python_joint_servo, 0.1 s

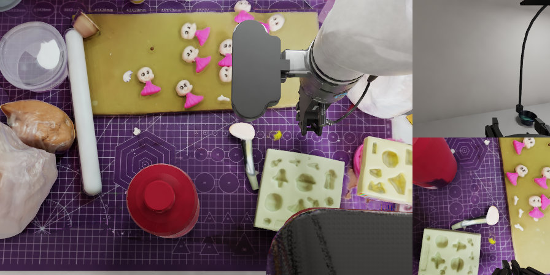R joints 64 112 -126 -76 -125 -93 159, 288 -43 57, -1 -1 -100, 100 0 -1, 7. L joints 10 -123 55 105 103 60 -119, 425 316 236, 93 -26 -26, -27 -96 2, 62. Camera 109 83 753, 20 1 -98, 3 -100 0
right.servo_j([1.125, 1.948, -2.199, -1.321, -2.176, -1.625, 2.771])
right.gripper.move(0.007)
left.servo_j([0.175, -2.147, 0.968, 1.834, 1.805, 1.053, -2.080])
left.gripper.move(0.062)

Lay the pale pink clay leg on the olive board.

right.servo_j([1.181, 1.981, -2.181, -1.153, -2.172, -1.556, 2.683])
right.gripper.move(0.000)
